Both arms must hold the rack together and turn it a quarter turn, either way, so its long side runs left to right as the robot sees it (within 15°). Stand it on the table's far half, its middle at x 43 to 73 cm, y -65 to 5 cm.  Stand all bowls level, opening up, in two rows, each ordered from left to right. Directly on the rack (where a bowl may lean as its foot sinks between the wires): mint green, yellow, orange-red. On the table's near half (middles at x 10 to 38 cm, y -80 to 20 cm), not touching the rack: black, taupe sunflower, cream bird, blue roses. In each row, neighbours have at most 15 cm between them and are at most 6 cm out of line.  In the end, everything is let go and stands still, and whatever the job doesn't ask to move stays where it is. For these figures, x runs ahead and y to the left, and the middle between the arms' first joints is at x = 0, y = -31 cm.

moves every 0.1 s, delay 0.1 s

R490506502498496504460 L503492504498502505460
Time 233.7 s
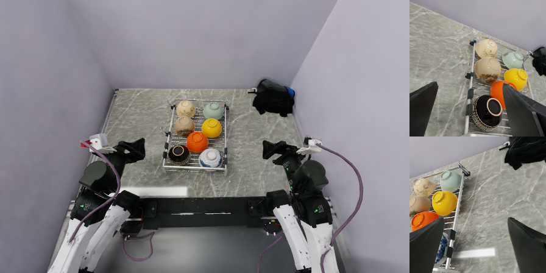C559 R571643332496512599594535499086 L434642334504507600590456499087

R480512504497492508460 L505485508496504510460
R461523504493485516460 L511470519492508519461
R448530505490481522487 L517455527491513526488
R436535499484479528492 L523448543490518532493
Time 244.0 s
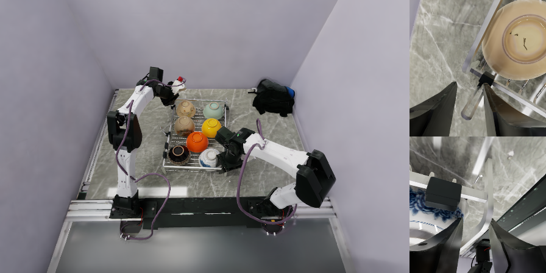C559 R522690322493600496535499406036 L461685423549575545540527412037

R503510495498501498500 L508509511
R503510495498501497500 L509509510
R502507497 L510509510
R501504499 L511509510
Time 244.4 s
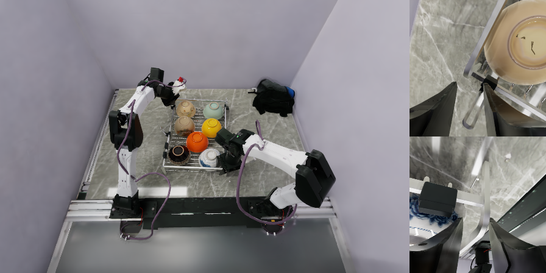C559 R523692321494600495535497406036 L461687424549575545540527412037

R502503500 L512510510
R502501500 L512510510
L510508508
L508506506
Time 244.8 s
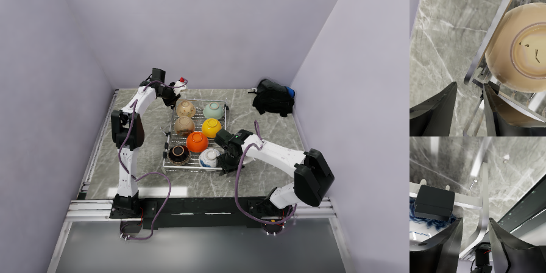C559 R523692320495600494534496406036 L463688426549574546539528412037

L507507505
L506506504
L506507504
L506506504
L506506503
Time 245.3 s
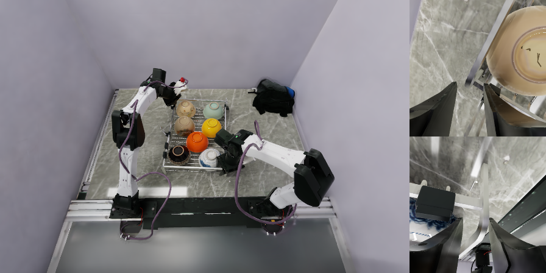C559 R523693321495600495534496406036 L464689427549574546540528413037

L504504502
L501502500
L498499501
L497497502
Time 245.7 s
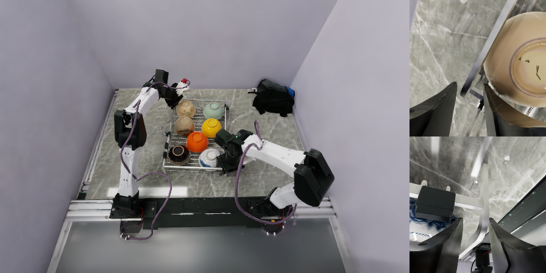C559 R523693321495600495534496406036 L465690427549574546540527413037

L498497501
L498497501
L498498501
L498498501
L498498501
L499498501
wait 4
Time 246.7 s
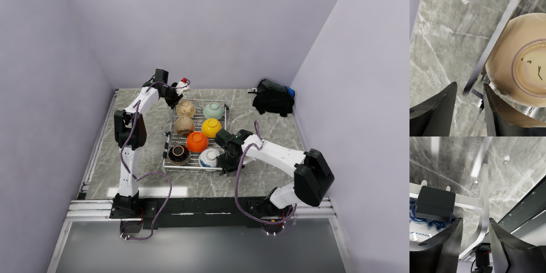C559 R523693321495600495534496406036 L465690427549574546540528413037

hold
R500500500500500500464 L500500499500500500464
R500500500500500500464 L500500499500500501464
R500500500500500500475 L500500499500500501476
R499500501501498501481 L500500499500499500487
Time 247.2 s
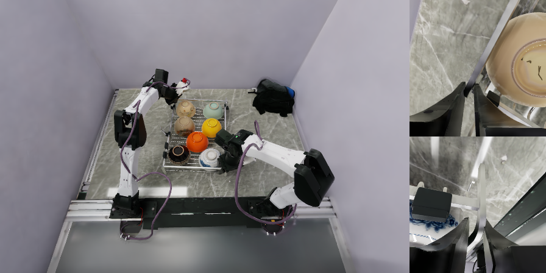C559 R523693320496600494532495405020 L465690427549574547540529413014

R499500501501497501481 L499500499500499500487
R499500501501497501481 L499500499500499500487
hold
hold
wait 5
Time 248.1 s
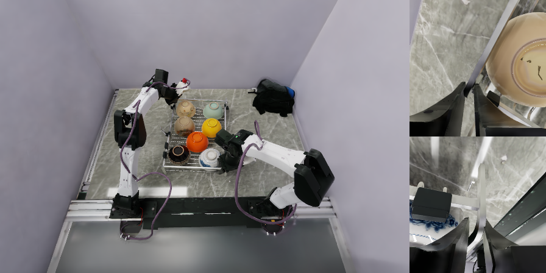C559 R523693320496600494532495405019 L465690427549574547540529413014

hold
R500493500 L499492499
R500485499 L499484499
R500478499 L500477499
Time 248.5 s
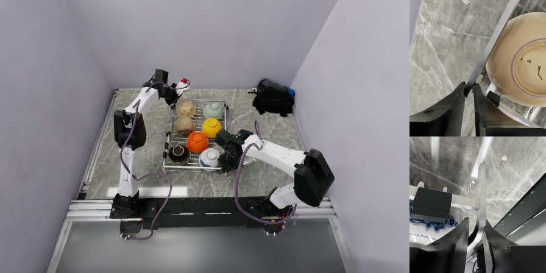C559 R524693321496600494533495406020 L465690427548574547540529413014

R498471500 L500470499
R501465502 L499465500500499499490
R501461506499499503490 L500459504503499497490
R506462513499498505490 L495455505504498497490
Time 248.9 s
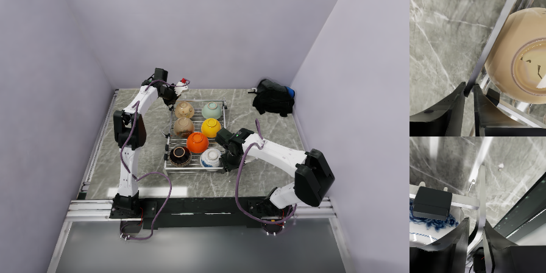C559 R527690321501600494537494407019 L462690424543580542541524412014

R511465520500497506490 L491450506506496496490
R518470530501495506490 L486450504506494496490
R522473537501493506490 L483450502507493496490
R523474544502490505490 L478451497507490497490
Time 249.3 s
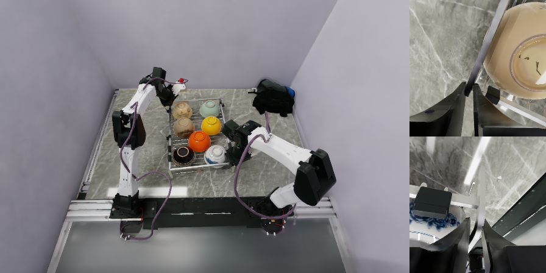C559 R536687328502600494542494410016 L458690421539584539547519414013

R523475548502488504490 L471452490505488497490
R522476550503486502485 L469452484505486498490
R521475551504485502487 L473453483505485498490
R520476551505485500488 L478453482506485498491
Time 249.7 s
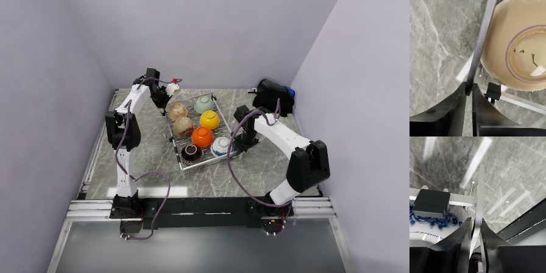C559 R546685345505600497554495416012 L447690414531588537559513420011

R520476551506485499489 L483454483507485497491
R518475553507484498490 L486454483508484497492
R517474555509484497490 L488455484509484497492
R514473558511484496491 L492455485510483497492
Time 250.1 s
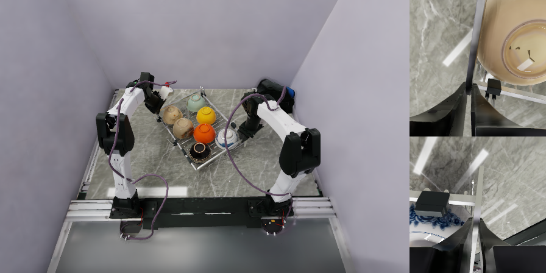C559 R554685361508600502568496426009 L440689403523591534571509430009

R512471560513484496492 L493457485511482497492
R509470562516483495492 L496457487511481498493
R508469564518483495492 L498458487512481498493
R505468563520483495493 L500458490512481498493
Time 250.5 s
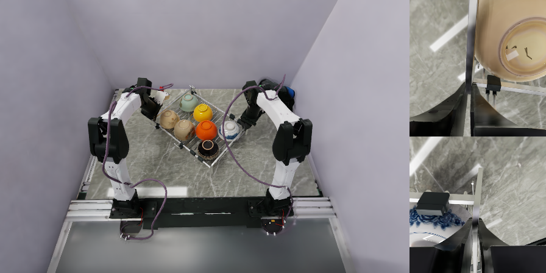C559 R557684376511599510579498439008 L438689392517593533581506442009

R505466565522483495493 L502459491513481499493
R503465565524483495493 L506460492513481499493
R501463565525483496493 L508461494513480499494
R499460566527484497493 L510461496514480499494
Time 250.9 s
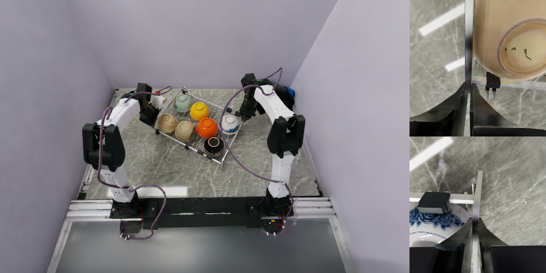C559 R558685393511596524591500459008 L438689380509595530591504459008

R496457567529484498493 L510462497514480499494
R493455567531484500493 L511463498514480499494
R491453568533484501492 L511462499514480499494
R487450569534484503492 L512463500514479499494
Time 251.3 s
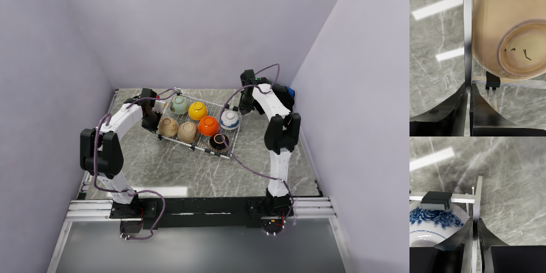C559 R558686403509593536597500475008 L440689373503596529596505472008

R484449571535483505492 L513463500514479499494
R482447570536484507492 L512464501514479499494
R480445568536484508492 L512464503514480499494
R480443564535486509492 L510465508515482499494
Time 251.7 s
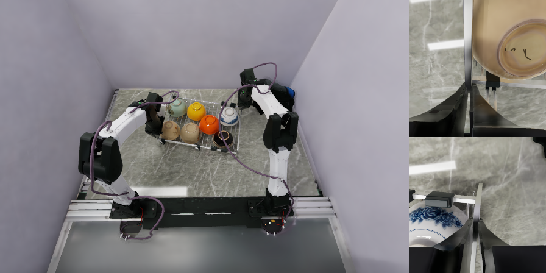C559 R556687416502587550600501495009 L445688365497596527599507489008

R480444559533488510492 L509467511515483499494
R482449551530491511492 L505471513515486499494
R483452545527493511491 L503474515515488500494
R484457538524496512491 L500477517515491500494
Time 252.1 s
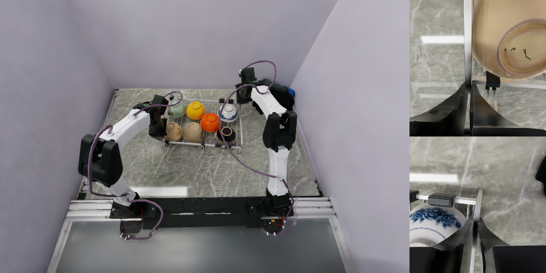C559 R554687423496581559600501505009 L449688363494596527600507498008

R486462533521498511491 L497478520515493501494
R487468530519499511491 L496481522515495501494
R489475526517500511491 L495483523515496502494
R491481523516501510491 L495487523514496502494
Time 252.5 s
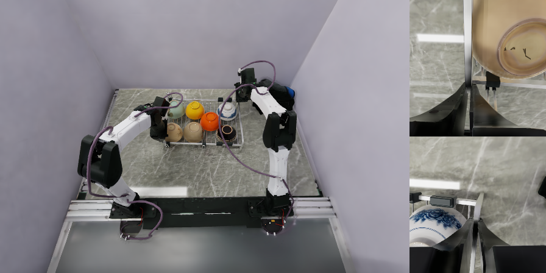C559 R552686427492576565600503509009 L450689362494596528600505502008

R493488520514501509491 L495491522513497502494
R494494518511502509491 L494494522512497503494
R494501517509502508491 L494497521511497503494
R495507515507502508491 L494500521510497503494
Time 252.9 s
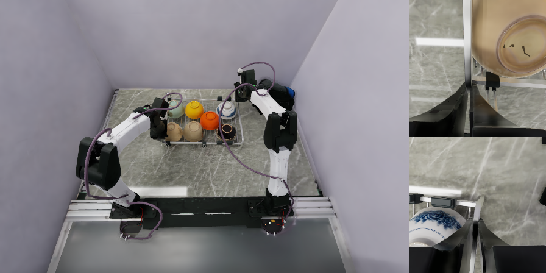C559 R552686429490571570599504511009 L450689362495595531600504502008

R495513512506502508491 L494502520509497503494
R496513509504502508491 L494502519509497504494
R497513506502502507491 L493502518508497504494
R498513504499502507491 L493502517507497504494
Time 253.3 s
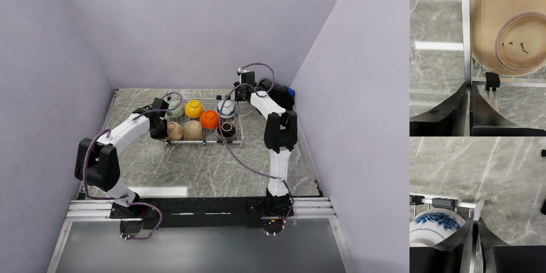C559 R551686431488566574599504512009 L450689363496594534600503503008

R498513503498503506491 L493502516506497504494
R498513502498503506491 L493502516505497504494
R498513502498503506491 L493502516505497504494
R498513502498503506491 L493502516505497504494
R499513502498503506491 L493502516505497504494
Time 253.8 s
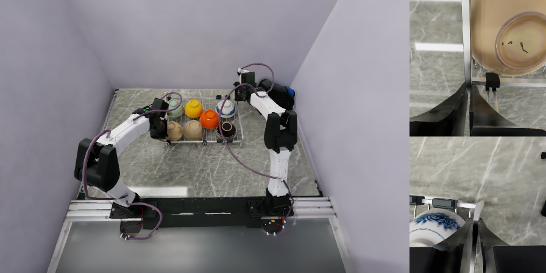C559 R551686432488565575599505512009 L450689363496594535600503503008

R499513501497503506491 L493502515505497504494
R499513500497503505491 L493502514505497504494
R500512498496502504491 L494502513504498503494
R501512496495501503491 L493502512504498503494
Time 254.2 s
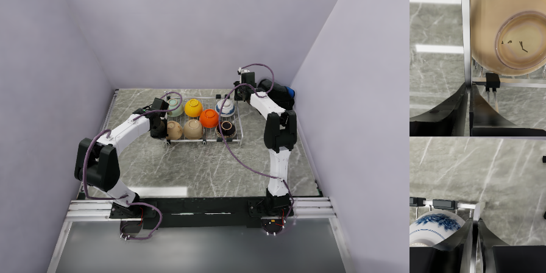C559 R550686433487563577599508510009 L450689364495593536600504503008

R501512495495501502491 L494502511503498503494
R501512494495501501491 L494502510503498503494
R501512493495500500491 L494502510502498503494
R501513493494500500491 L494502509502498503494
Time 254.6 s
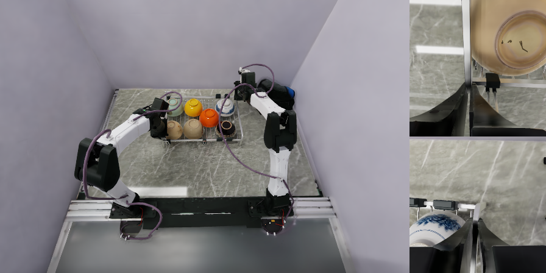C559 R550686434487562577599509510009 L450689365495593537600504504008

R501513493494500500492 L494502509502498503494
R501513493494500500540 L494502509502498503520
R501512492494500500540 L494502509502498503520
R502499491496500500540 L498493502501499502518
R501470491502500499523 L506482485495503498500
R490444484503499500519 L512463475492505493500
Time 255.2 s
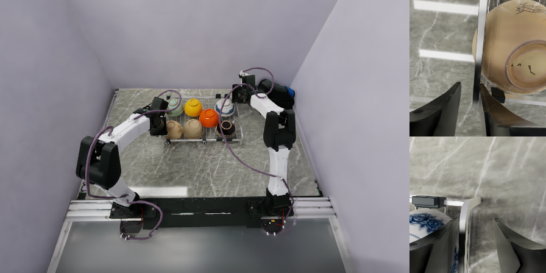C559 R554693433488567573599510508055 L447690369489590542599507510026

R485424477503499500512 L513445470490506489500
R466418454495498500500 L514443468489505475500
R450416437489499501500 L516450463486505462500
R441422421484500500500 L515462460485505452500
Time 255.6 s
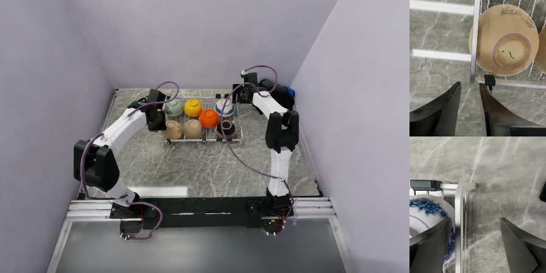C559 R552685424490574566600508506067 L448676369501591542599494511027

R440434409480501499500 L521465460485508446500
R455448400478504496500 L529457463491511442500
R472456398478507493500 L532449464496512440500
R490471415484509491500 L528439463501513439500
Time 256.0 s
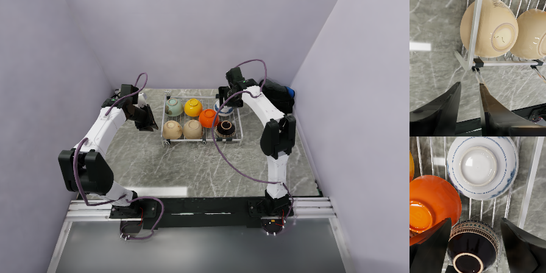C559 R531678398489590543599507510067 L444669367536585538587455518027

R499481435491509492500 L525433463505514439500
R505489461499508495500 L522431465509514443500
R507494479503506497500 L520431466512515448500
R503485495507505499500 L520439469512514458500
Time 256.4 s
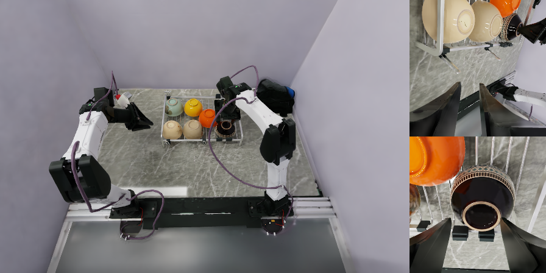C559 R531681381498596529600501505067 L443658364565563542562424517027

R499474504511504501500 L519446472512514466500
R496466509514503502500 L519458475510513474500
R497466509513502502500 L519467477507512480500
R497466508513502502500 L518474478505511484500
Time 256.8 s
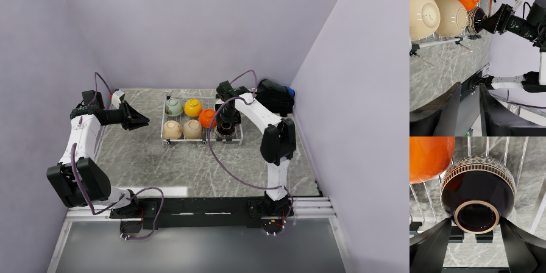C559 R532685379500596526600499503067 L443649362579542544543410508027

R498466507512502501500 L517477479504510487500
R498468506512502502500 L516478479504510488500
R498474505509502501500 L516479480504509488500
R497484504506501501500 L515481480503509489500
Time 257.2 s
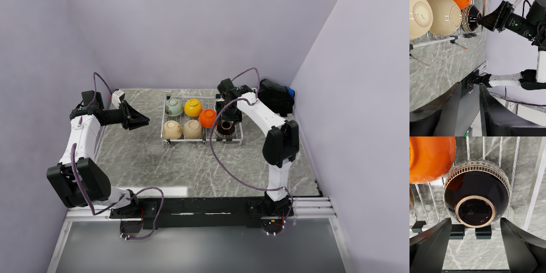C559 R532677381499594535600500501067 L444647361581539543541409505027

R498496502 L513484483501507490500
R498502502 L510488488500506491500
R499502502 L507491492499504492500
R499502502 L505494496499503494500
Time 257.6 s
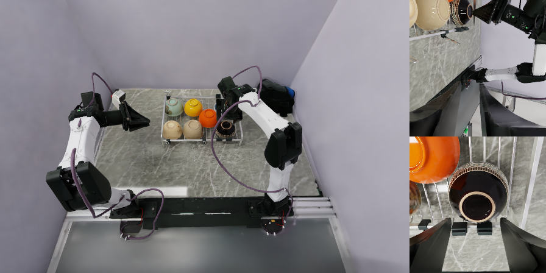C559 R532675381500593537600500501067 L446644357585534540536407502027

R499502502 L503496498499502496500
R499503501
R499504500
R500505500 L499501502
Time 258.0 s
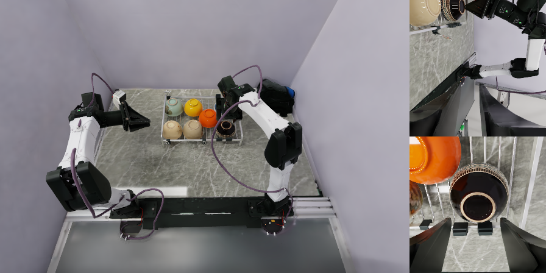C559 R532675381499592538600501501067 L447642356587530538532405501027

R500505500 L499502502
R500504500 L499502503
R500503500 L499502503
L499501502
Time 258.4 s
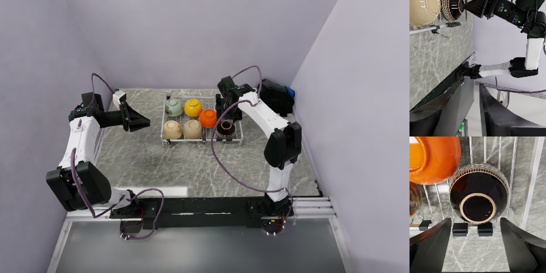C559 R532676381500593537600500501067 L447643356587530538532405502027

L499500502
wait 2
R500503499
R500506499
R500509499
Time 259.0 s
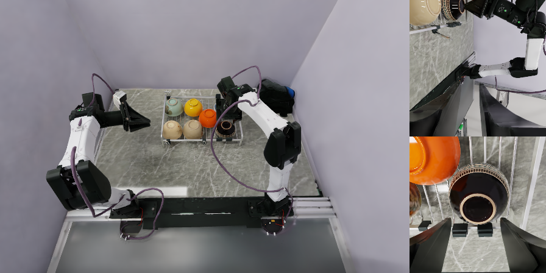C559 R532676382500593538600500501067 L447643356587530538532405502027

R501512498
R502515496
R503514495498499500500
R502514496
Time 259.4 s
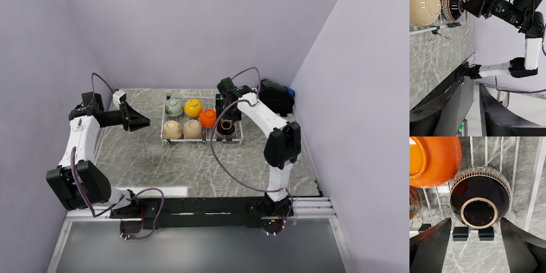C559 R531678382499593538600500501067 L447643356587530538532405502027

R502513496
R501513496
R502513496
R502513496
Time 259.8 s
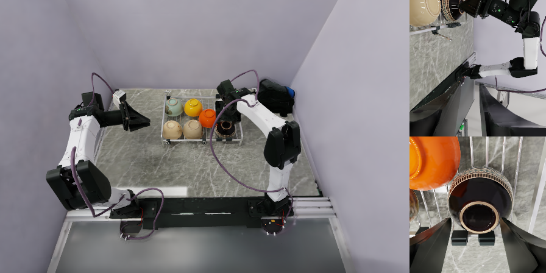C559 R531681382499593538600501501067 L447643356587530538532405502027

R502513496
R502513496
R502513496
R500500500500500500500
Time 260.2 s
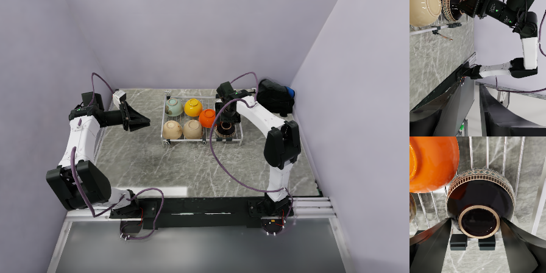C559 R531683382499593538600501501067 L447643357587531538533405502027

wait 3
R501503499
R502505498
R502508497499499500500
R503511496
R504513496
R500500500500500500500
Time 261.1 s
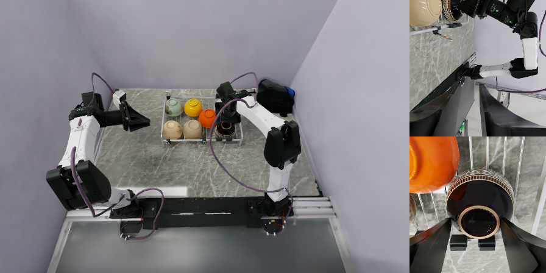C559 R531683382499592539600500501067 L447643357587531538533406502027

R500500500
hold
hold
R501501498
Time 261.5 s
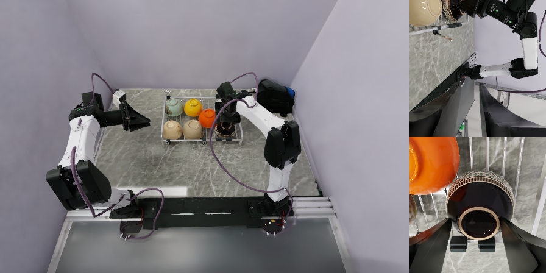C559 R531683383499592539600501501067 L447643357587531538533406502027

R501501498
R501501498499500500471 L502504503500499500528
R501501498499500500471 L504508506500499500528
R500501499499500500477 L508514511500498499521
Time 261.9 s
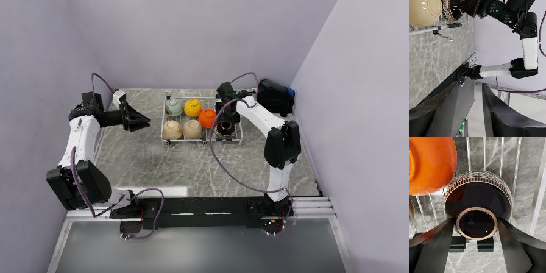C559 R532683383501592539600499501058 L447643357587531539533406501044

R497501498499499501484 L511520514499497498500
R498493500500500501484 L515524516498495497500
R499485501500500501484 L516521518500494496500
R500468503 L518515517502493495500
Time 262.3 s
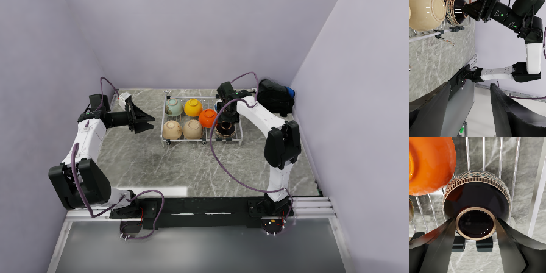C559 R532683382500592538600500501055 L451650360587530539531405505055

R502453504 L519509516504493493500
R498441502502502508490 L520503512506493492500
R495437496502503516490 L522499509506493490500
R489447487500504527490 L523494504506493488500
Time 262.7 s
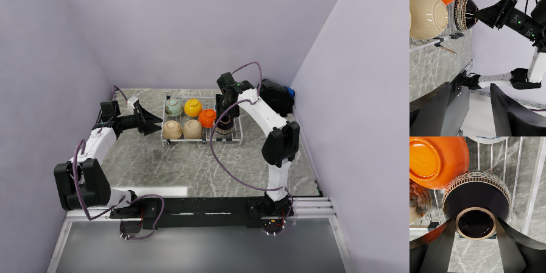C559 R528669385493591540600507502055 L458656363587525542525403507055

R485452481499505535490 L523490500507494487500
R479450480502505542490 L524484493507495485500
R472447483505505546490 L524480489508496484500
R464446492509505549490 L525476481507497482500
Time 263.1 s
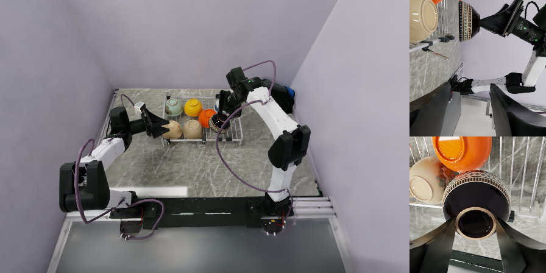C559 R525662378468588535593536495055 L465658361589515544513401507055

R459447500511505551490 L525473476508498480500
R460448503511504551490 L525470474507499480500
R462446503512504550490 L525468475507500480500
R466441502513503549490 L524469487507499485500
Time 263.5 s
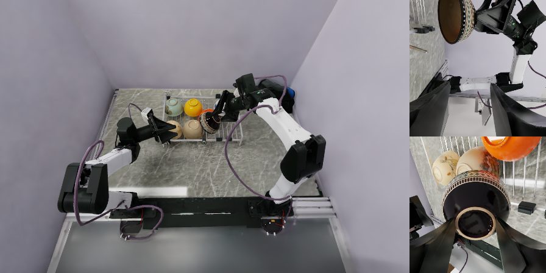C559 R516658375439569539571569489055 L475654353591501541498400506055

R469437499514502547490 L522475497506497489500
R474434494514500545490 L513483503503496492500
R478433489514498544490 L505490506501495495500
R483434480513496542490 L499491506502495496500
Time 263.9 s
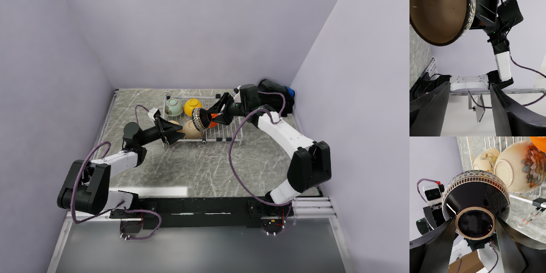C559 R509653373421544544542590486055 L481651351592494540492400504055

R486435473513494541490 L498490504503496496500
R491437468513493537490 L498490503503496497500
R494438465513492534490 L498491503503497497500
R497442467514492528490 L499492502502497497500
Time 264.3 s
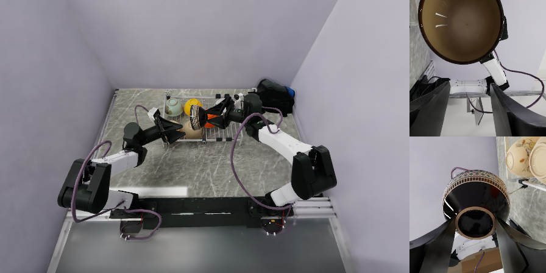C559 R506648368412519543514598486055 L481650352590492542490401503055

R499446468513493524490 L499494500502498498500
R501453476513495517490 L500497500
R502460482512497513490 L500499499
R502466487511498509490
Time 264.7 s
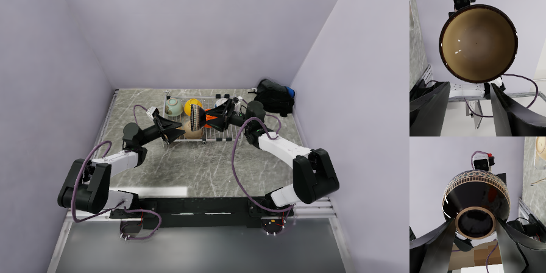C559 R505642363408505539501599489055 L480648353589490544488401500055

R502471489510499507490 L500501498
R502475490509500506490 L500501498
R502476491509500506490 L500501498
R502478492509500505490 L500501498
